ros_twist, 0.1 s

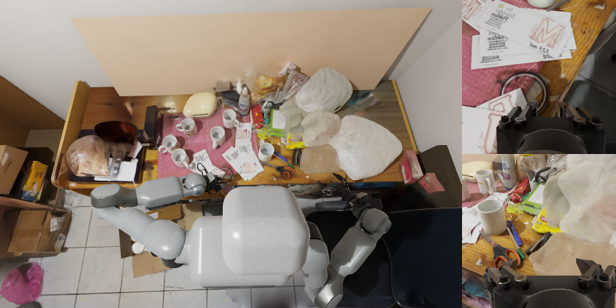R 300 -448 176, 74 32 -59, 41 -91 2, 89. L 322 70 50, 27 -43 -86, -85 -53 0, 32. Camera 14 16 1320, 35 1 -94, -2 -100 -2

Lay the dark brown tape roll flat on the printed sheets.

right_twist: {linear: {x: 0.000, y: 0.000, z: 0.000}, angular: {x: 0.00, y: 0.00, z: 0.00}}
right_gripper: {position: 0.089}
left_twist: {linear: {x: 0.021, y: -0.008, z: -0.014}, angular: {x: 0.03, y: -0.02, z: -0.02}}
left_gripper: {position: 0.031}
